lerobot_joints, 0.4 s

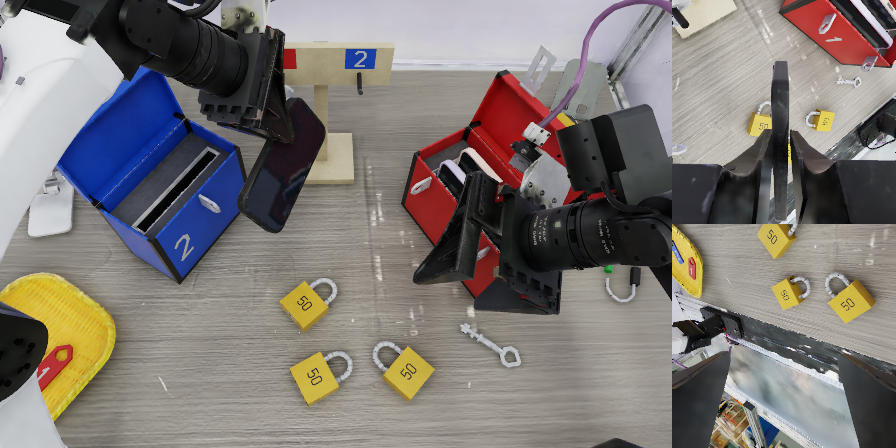R joints 18 69 69 -63 -26 34, 202 -142 227, 25 55 -80, -9 -81 -58, 86. L joints -25 112 125 -68 23 -11, 373 50 276, 30 -58 -76, -45 -79 43, 13. Camera 5 0 720, 48 -2 -88, -1 -100 2
{"right_j1.pos": 17.6, "right_j2.pos": 68.9, "right_j3.pos": 68.9, "right_j4.pos": -62.9, "right_j5.pos": -25.9, "right_j6.pos": 34.4, "right_grip.pos": 99, "left_j1.pos": -25.1, "left_j2.pos": 112.1, "left_j3.pos": 124.8, "left_j4.pos": -68.0, "left_j5.pos": 23.1, "left_j6.pos": -10.6, "left_grip.pos": 15}

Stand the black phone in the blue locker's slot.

{"right_j1.pos": 17.6, "right_j2.pos": 68.9, "right_j3.pos": 68.9, "right_j4.pos": -62.9, "right_j5.pos": -26.0, "right_j6.pos": 34.3, "right_grip.pos": 100, "left_j1.pos": -18.8, "left_j2.pos": 120.7, "left_j3.pos": 139.0, "left_j4.pos": -86.7, "left_j5.pos": 13.6, "left_j6.pos": 6.4, "left_grip.pos": 0}
